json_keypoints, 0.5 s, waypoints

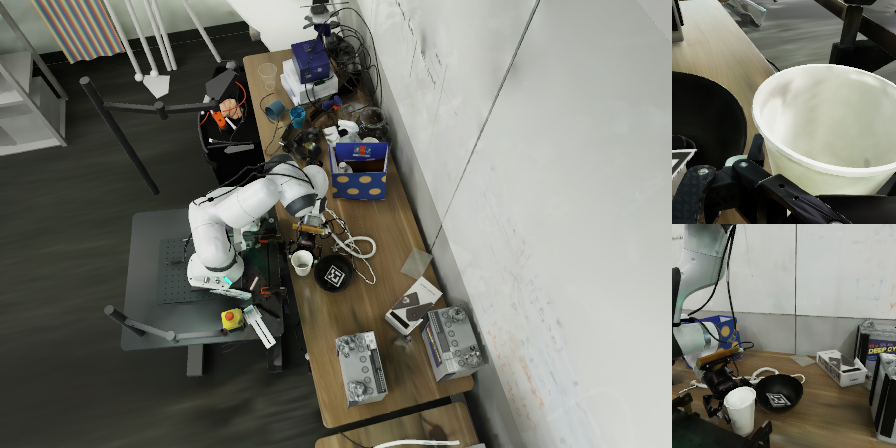R 291 26 66, -25 -89 -37, -96 26 3, 84. Camera 378 -762 1980, 3 46 -89, 100 -8 0
{"arm": {"points": [321.5, 133.0, 110.9, 341.1, 12.3, 64.7, 240.8, 39.7, 67.5]}}

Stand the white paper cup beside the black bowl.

{"arm": {"points": [326.1, 149.8, 112.2, 346.0, 29.2, 65.5, 245.3, 56.7, 68.3]}}
